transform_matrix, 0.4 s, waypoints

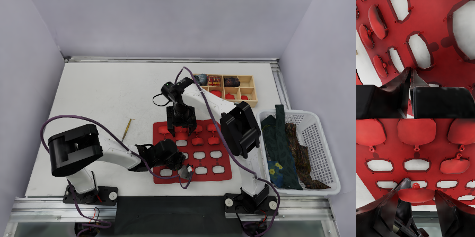R 255 -28 78, -1 0 -100, 12 -99 0, 53. L 198 -12 17, 39 -60 -70, -69 31 -65, 0. Camera -184 -25 944, 51 1 -86, 5 -100 1
right matrix: 0.993 0.120 -0.010 0.255 0.120 -0.993 -0.005 -0.028 -0.011 0.004 -1.000 0.078; gripper: 0.053
left matrix: -0.608 -0.690 0.393 0.198 -0.740 0.312 -0.596 -0.012 0.289 -0.653 -0.700 0.017; gripper: 0.000

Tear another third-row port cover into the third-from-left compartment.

right matrix: 0.993 0.113 0.046 0.294 0.113 -0.994 0.000 -0.073 0.046 0.005 -0.999 0.087; gripper: 0.040
left matrix: -0.591 -0.728 0.348 0.197 -0.770 0.380 -0.513 -0.010 0.241 -0.571 -0.785 0.023
